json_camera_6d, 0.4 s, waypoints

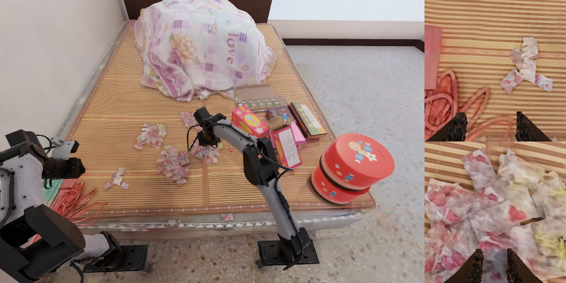R -23 7 956, -10 30 95, 98 -15 15, 22. L -493 106 691, -4 24 97, 100 -4 6, 39. Camera 801, 2 -62 -78
{"right": {"position": [-0.023, 0.007, 0.956], "rotation": [-0.189, -0.943, 0.275, 0.977, -0.152, 0.150], "gripper": 0.022}, "left": {"position": [-0.493, 0.106, 0.691], "rotation": [-0.052, -0.971, 0.233, 0.998, -0.041, 0.055], "gripper": 0.039}}

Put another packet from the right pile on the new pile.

{"right": {"position": [-0.022, -0.019, 0.926], "rotation": [-0.174, -0.960, 0.220, 0.976, -0.138, 0.169], "gripper": 0.020}, "left": {"position": [-0.493, 0.107, 0.690], "rotation": [-0.051, -0.971, 0.234, 0.998, -0.039, 0.058], "gripper": 0.039}}
